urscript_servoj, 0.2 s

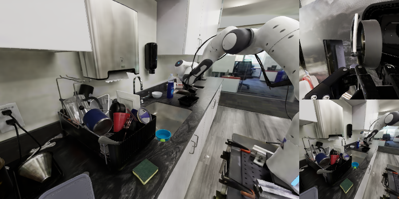R joints -37 51 1 -75 -57 134 8, 589 -580 141, -9 -69 -72, 10 71 -69, 24. Camera 247 570 441, 54 -77 -34, -82 -58 0
servoj([-0.6513, 0.8825, 0.0096, -1.3151, -0.9926, 2.3463, 0.1421])
rq_move(185)

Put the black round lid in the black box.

servoj([-0.6414, 0.8877, 0.0011, -1.3101, -0.9988, 2.3549, 0.1486])
rq_move(255)
